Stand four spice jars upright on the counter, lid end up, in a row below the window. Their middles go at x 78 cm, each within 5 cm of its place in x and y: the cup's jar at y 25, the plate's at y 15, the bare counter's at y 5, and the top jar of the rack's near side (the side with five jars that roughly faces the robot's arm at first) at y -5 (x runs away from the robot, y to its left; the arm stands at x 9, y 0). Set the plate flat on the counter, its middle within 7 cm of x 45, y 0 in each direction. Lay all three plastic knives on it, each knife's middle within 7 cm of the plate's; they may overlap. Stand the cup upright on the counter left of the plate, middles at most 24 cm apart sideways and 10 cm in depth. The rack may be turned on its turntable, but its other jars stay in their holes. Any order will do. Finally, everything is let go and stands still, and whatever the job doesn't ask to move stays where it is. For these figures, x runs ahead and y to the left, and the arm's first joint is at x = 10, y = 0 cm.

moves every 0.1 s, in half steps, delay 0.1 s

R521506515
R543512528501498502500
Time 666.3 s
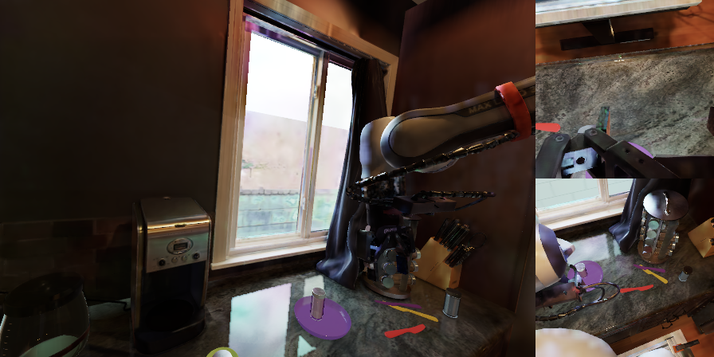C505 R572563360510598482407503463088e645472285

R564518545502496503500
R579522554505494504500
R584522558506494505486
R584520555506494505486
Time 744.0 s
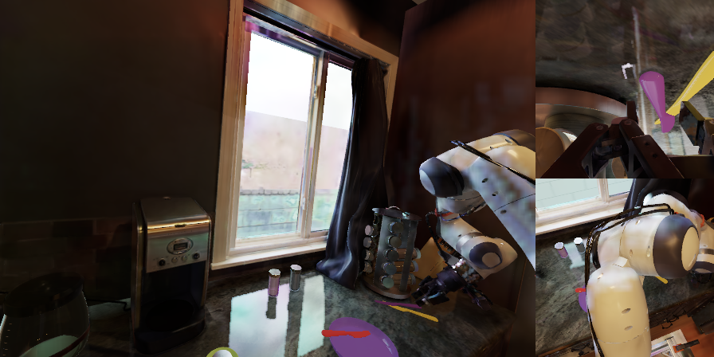C505 R654627442438576522464498407045e623496376

R502508506
R502502506
R501500504
R501500504
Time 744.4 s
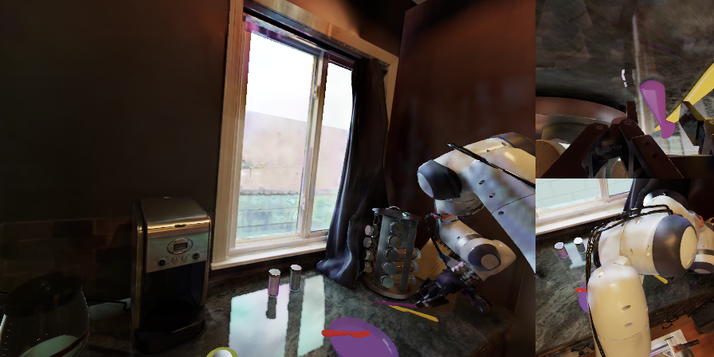C505 R654628442439576521465498407045e623498377

hold
hold
hold
R499508498
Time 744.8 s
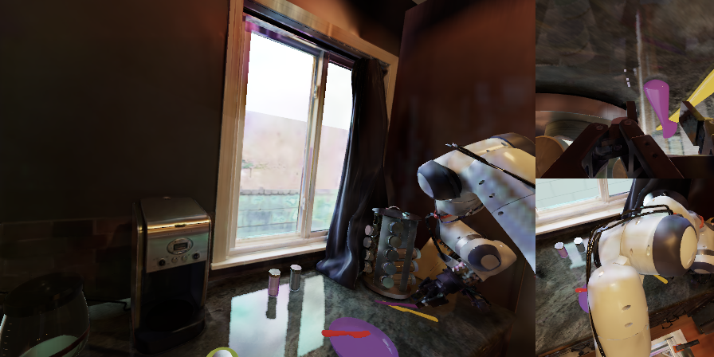C505 R654628443439576523465500406045e623498377

R499512498
R499518498
R500518497e511504505
R502518499e512504503
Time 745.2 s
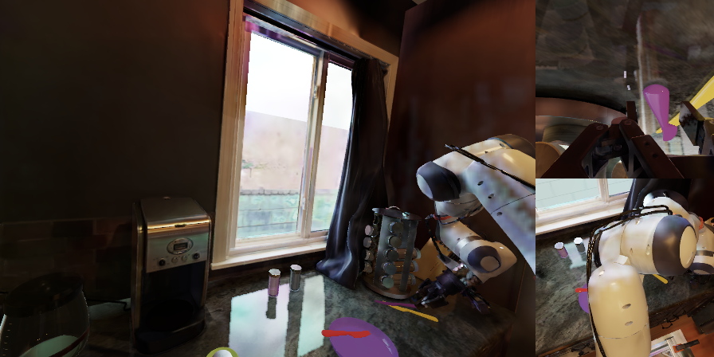C505 R654630443438575523465500406045e623498378

R503516500
R505510504
R506508505
R505506506
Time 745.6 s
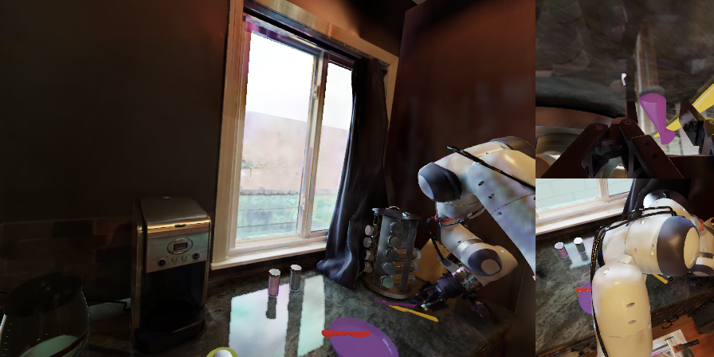C505 R654632442437574523466500406045e625499378

R505506504
R505506504
R505506504
R505506504
R504506502
R503506500
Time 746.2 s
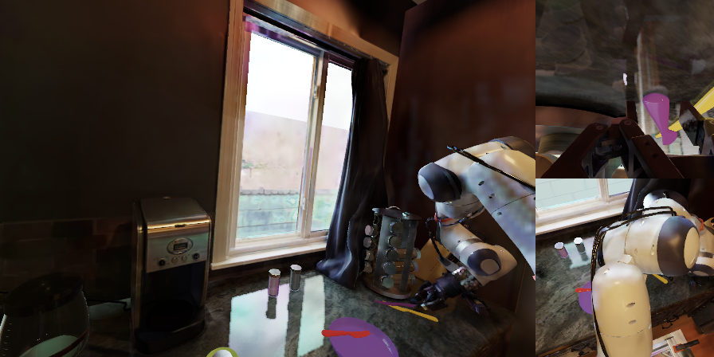C505 R654632443438575523466500406045e625499378

R502506499
R502506499
R502506499
R502506499
R502506499
R502506499
R502506499
R502506499
R502502499
R502498499
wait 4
R500498497496500498460
R500498497496500498460
R500498497497500500460
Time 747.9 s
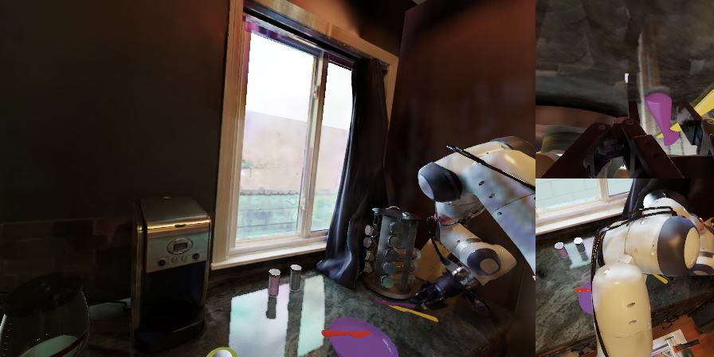C505 R654631443438575523465501406037e625499378

R498500497497500500468
R496500495497500500476
R496500495497500500477
R496500495497500500477
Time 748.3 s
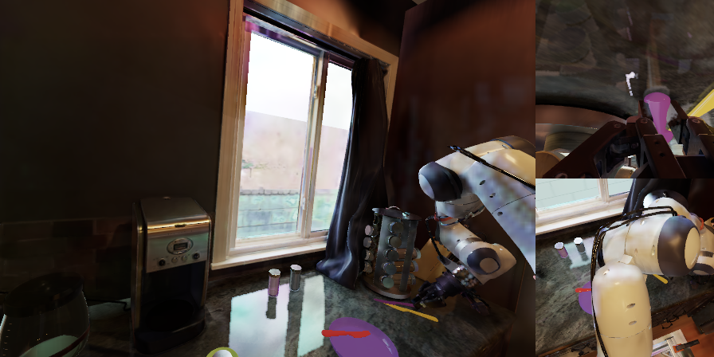C505 R655631443439576523465501406023e625499378

R496500495
R493500483
R487500472
R485486466
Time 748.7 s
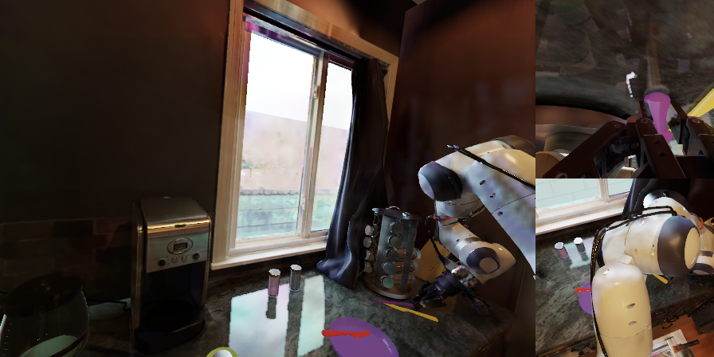C505 R655631443439576523465500406023e625498378

R484472460
R485448466e506446454
R489424478e512434442
R491426491504502505490
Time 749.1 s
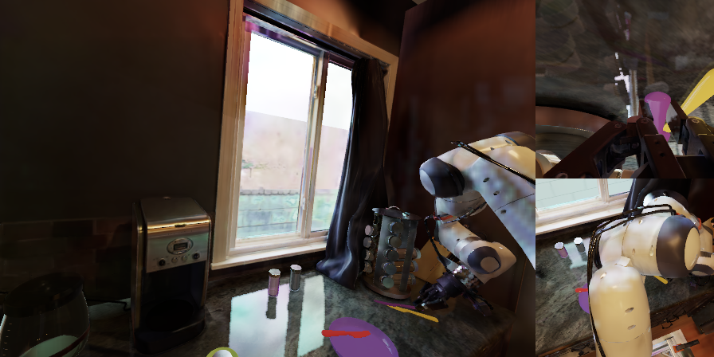C505 R653630439440578520466498406022e624496376

R492436496506502505490
R494456495506504505490
R494472492505502506490
R494480492504502505490
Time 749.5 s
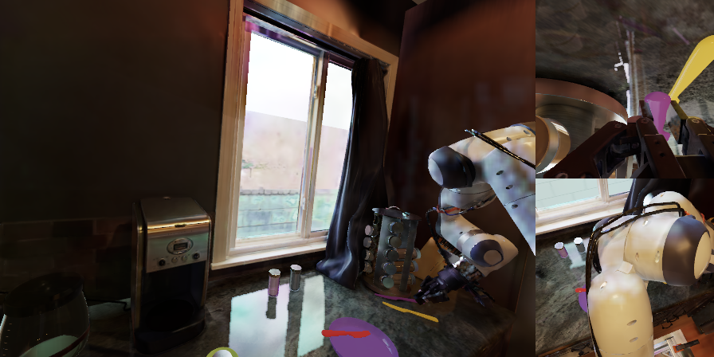C505 R653624439440577521466499406022e625491371

R495482494
R495482496
R494484499
R496488501
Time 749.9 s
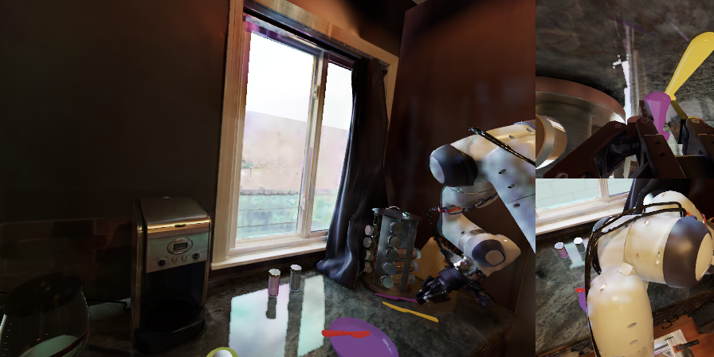C505 R653623438440577522465499406022e626490370

R496492501
hold
hold
hold
